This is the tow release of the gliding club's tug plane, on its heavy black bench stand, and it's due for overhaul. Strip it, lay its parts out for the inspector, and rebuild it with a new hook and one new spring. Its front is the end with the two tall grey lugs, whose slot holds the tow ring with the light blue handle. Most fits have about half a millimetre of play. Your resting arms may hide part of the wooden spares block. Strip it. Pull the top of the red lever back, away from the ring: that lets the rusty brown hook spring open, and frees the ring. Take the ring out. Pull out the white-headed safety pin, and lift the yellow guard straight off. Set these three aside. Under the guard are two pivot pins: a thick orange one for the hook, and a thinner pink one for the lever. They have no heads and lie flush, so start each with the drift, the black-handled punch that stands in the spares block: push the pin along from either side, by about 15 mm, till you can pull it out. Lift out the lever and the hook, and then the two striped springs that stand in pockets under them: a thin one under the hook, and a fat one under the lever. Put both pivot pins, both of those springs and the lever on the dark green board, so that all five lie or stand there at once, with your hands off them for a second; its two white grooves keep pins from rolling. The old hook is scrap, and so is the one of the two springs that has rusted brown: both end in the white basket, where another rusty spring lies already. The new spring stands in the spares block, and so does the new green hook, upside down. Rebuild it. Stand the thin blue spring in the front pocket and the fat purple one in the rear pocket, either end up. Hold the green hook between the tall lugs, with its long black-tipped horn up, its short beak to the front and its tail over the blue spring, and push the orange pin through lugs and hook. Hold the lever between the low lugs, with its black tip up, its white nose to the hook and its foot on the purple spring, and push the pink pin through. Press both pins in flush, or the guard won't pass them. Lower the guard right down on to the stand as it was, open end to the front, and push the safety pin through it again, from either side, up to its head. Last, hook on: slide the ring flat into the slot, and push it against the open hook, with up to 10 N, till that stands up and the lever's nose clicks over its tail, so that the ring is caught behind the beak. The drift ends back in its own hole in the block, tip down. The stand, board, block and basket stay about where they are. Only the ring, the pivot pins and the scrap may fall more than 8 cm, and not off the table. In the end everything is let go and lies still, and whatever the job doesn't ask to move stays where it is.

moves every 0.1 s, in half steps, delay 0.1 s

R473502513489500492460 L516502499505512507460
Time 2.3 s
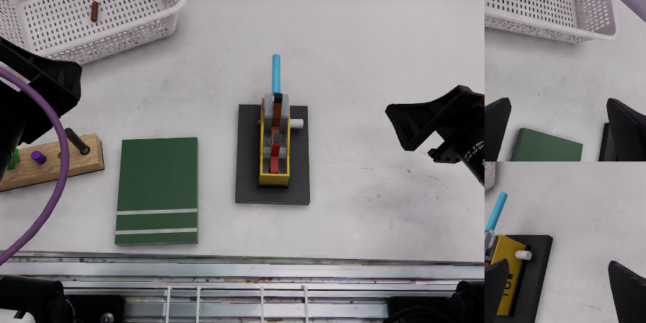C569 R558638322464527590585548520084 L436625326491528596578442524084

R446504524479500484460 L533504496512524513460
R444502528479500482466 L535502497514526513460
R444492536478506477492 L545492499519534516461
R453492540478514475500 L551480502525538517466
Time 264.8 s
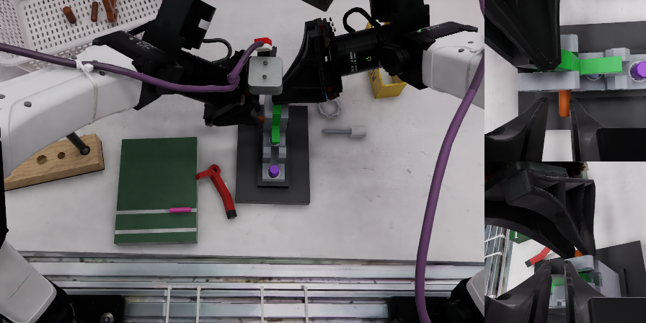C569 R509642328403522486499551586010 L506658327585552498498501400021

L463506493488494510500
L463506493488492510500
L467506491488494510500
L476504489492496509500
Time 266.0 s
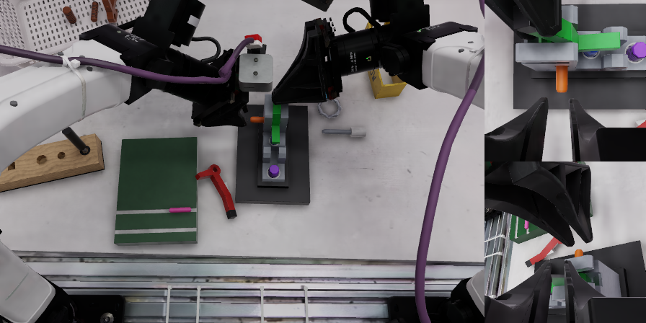C569 R509642328403522486499551586010 L501658326583556499501497400021

L500506498
L500506498
L500506498
L500504498
L500506498
L500504498
L503506496498500500487
R500498502 L505504493498502500487
R501498504 L505504495500502500492
R503498505 L507502495
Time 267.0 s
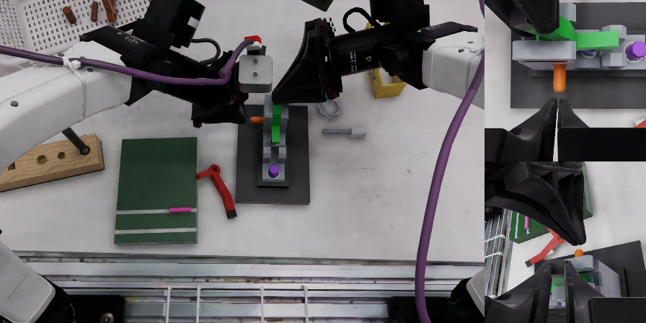C569 R509642328403522486499551586010 L501658326582557499501496400005

R503496507 L507502495
R503496507 L507502497
R503496507 L507502497
R503496507 L506502499
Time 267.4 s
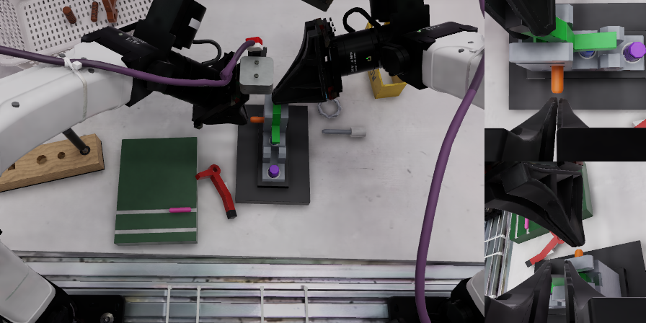C569 R509642328403522486499551586010 L501659325582557498501496400005

R503494507 L506502499
R503494507
R503496507
R503496507
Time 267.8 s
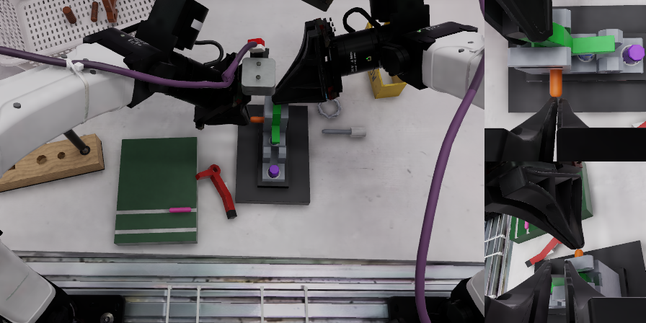C569 R509642328403522486499551586010 L502659325583556498500497400005

R503496507
R503496507
R503496507
R503496507
R503496507
R501496506
R501496506
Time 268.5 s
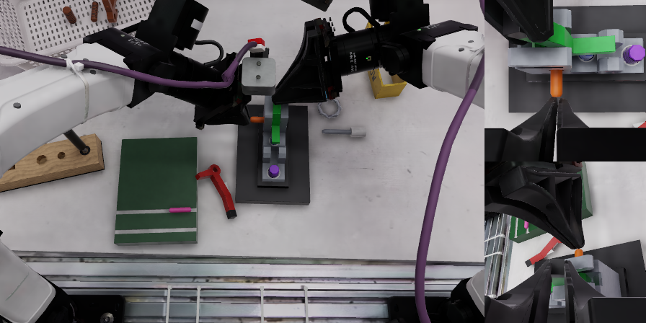C569 R509643328403522486499551586010 L502659325583556498500497400005

R501496506
R501496504
R501496506
R501494506
R501494506
R501494506
R501494506 L502498502
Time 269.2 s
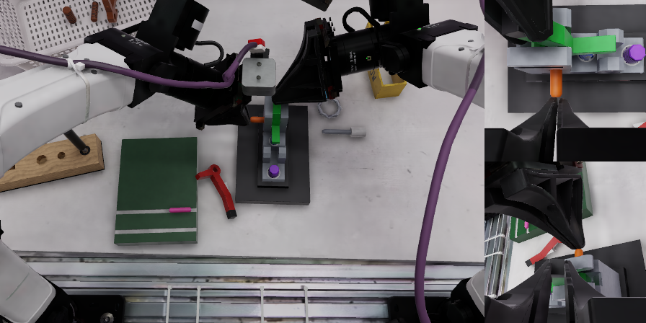C569 R509643328404522486499551586010 L502659325582557498500496400005

R501494506 L502498502
R501492506 L502498502
R500492508 L503496505
R499492506 L503496505
R499492506 L501496504
R499492506 L502496502
R499492506 L502494502
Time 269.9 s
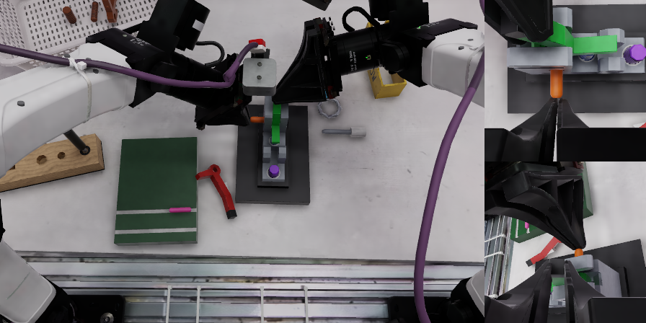C569 R509643328404522486500552586010 L502659325582557498500496400005

R499492506 L502494502
R499494506 L502496502
R499492506
R499494504
R497494504
R499494504
R499494504
R499494504
R497494504
R497494504
R499494504
R499494504 L500498500
R499494504 L502498498
R497494504 L504498499
R499496504 L506498499
R499494504 L506496499
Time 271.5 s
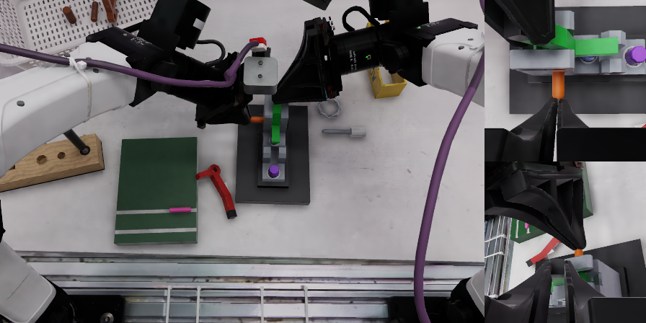C569 R509642328404522486500552585010 L502659325582557498501496400005

R499496504 L508496500
R500496502 L508494500
R500496502 L508496500
L506498501
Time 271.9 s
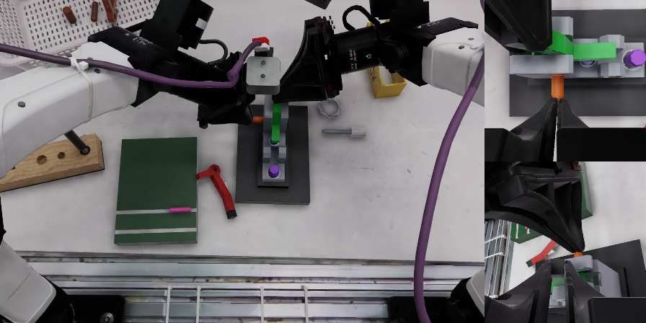C569 R509642328404522486500552585010 L503658325582557498500496400005

R502498502 L506500501
L506500501
L506500501
R500498500 L506500501
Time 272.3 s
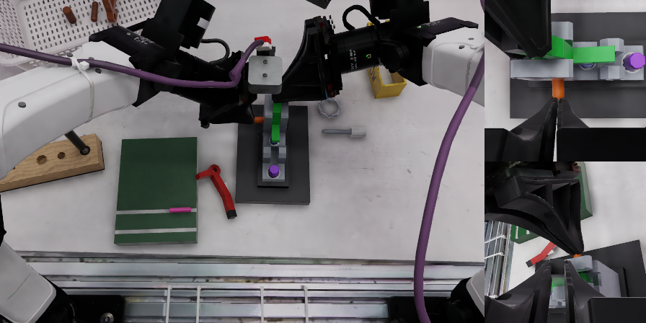C569 R509642329404522486500552585010 L503658325582557498501496400005

L506500501
L506500501
L506500501
R502498500 L506500501
L506500501
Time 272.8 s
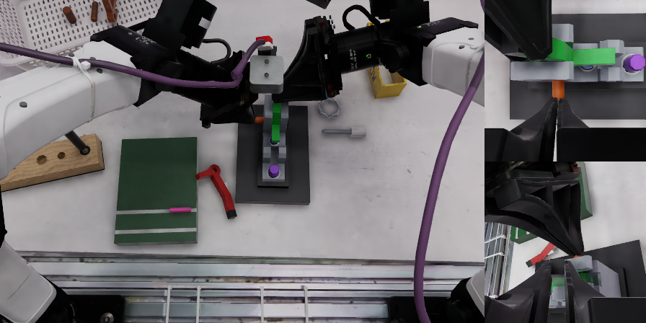C569 R509642329404522486500552585010 L504658325582557498501496400005

L506500501
L506500501
L506500501
L506500501
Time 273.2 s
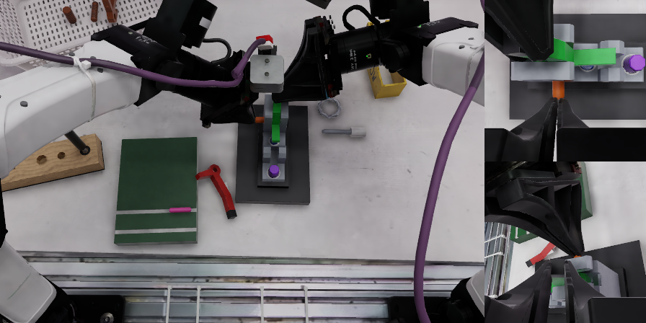C569 R509642328404522486499551586010 L504658325582557498501496400005

L506500501
L506500501
L506500501
L506500501
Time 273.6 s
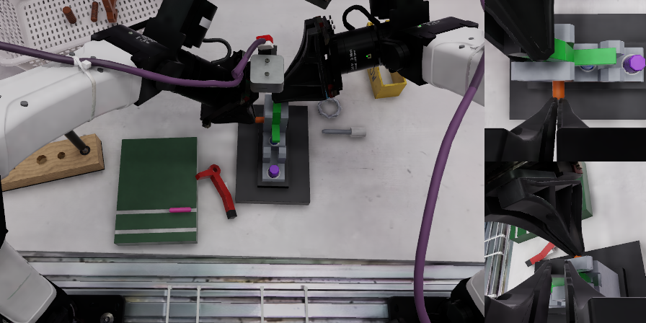C569 R509642328404522486499551586010 L504658325582557498501495400005

L506500501
L506498501
L506498501
L506500501
L506500501
L506498501
L508500502
L510502500
L512502500
L516502501
L520502500
L522502500
L524502501
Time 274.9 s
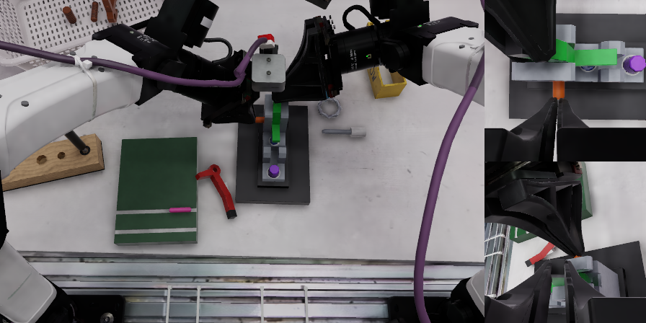C569 R509642328404522486499551586010 L504658325582558499502495400005

L527502499503504495500
L529502500503504495500
L529502498503506495500
L529502498504506493500
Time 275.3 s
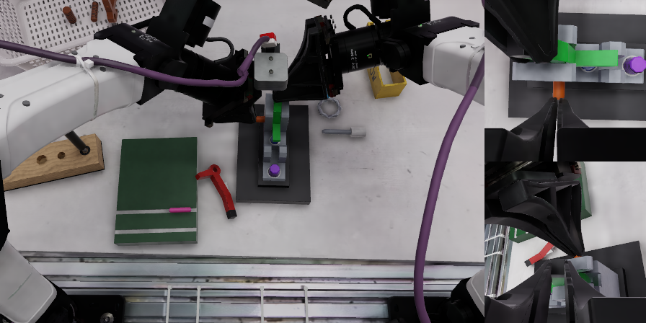C569 R510642329404522486499551586010 L504658326581559500504494400005

L529500498504506493500
R496498497 L529500498504508493500
R496498497 L529502498505508493500
L529502498505508493500
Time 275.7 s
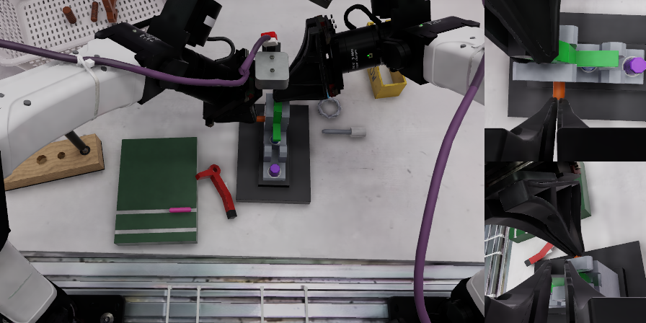C569 R510642329403522486499551586010 L504658326581559500504494400005

L529500498505508493500
L529502498505508493500
L527500497505508493500
L527500497505508493500
L527500497505508493500
L529502498505508493500
L527502495505508493500
L529500498505508493500
L527502497505508493500
L527502497505508493500
L521500498505508493500
L513500498505506493500
R500500500 L505502497505506493500
L498504498504506493500
R498500498 L495506497504506493500
R495502495 L490508498504506493500
R497502495 L491508496504506493500
R497502495 L491508496504506493500
